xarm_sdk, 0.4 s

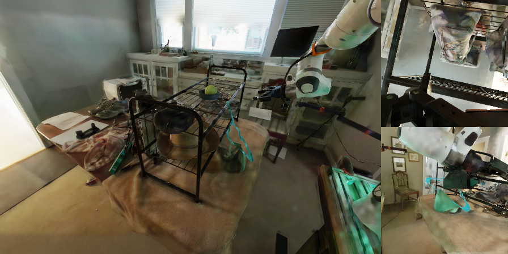R 518 -446 281, 92 -15 -36, 8 98 -20, 89. Camera 403 548 591, 43 -74 -52, -85 -52 2
arm.set_servo_cartesian([517.9, -445.8, 281.0, -150.5, 65.7, -157.3])
arm.set_gripper_position(850)

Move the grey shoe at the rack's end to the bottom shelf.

arm.set_servo_cartesian([520.6, -446.9, 280.9, -151.7, 65.7, -158.4])
arm.set_gripper_position(848)
